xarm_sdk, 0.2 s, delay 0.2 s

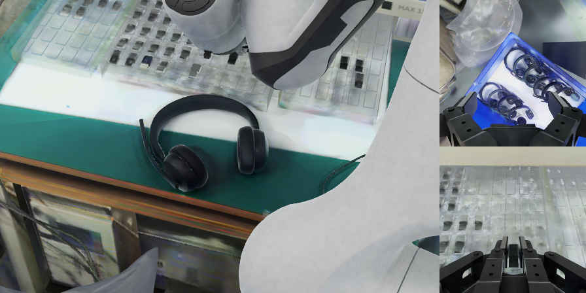R 565 -462 90, 41 -45 -79, -74 -67 -1, 13. L 335 244 312, 2 0 -100, -100 3 -2, 85. Camera -178 17 874, 56 -34 -76, -52 -85 0
right.set_servo_cartesian([564.7, -462.4, 89.7, -179.6, -37.5, -47.9])
right.set_gripper_position(128)
left.set_servo_cartesian([334.8, 244.1, 311.6, -178.8, 0.0, -91.6])
left.set_gripper_position(849)

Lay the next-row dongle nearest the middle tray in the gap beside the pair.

right.set_servo_cartesian([595.6, -423.4, 84.2, -179.4, -37.9, -48.0])
right.set_gripper_position(0)
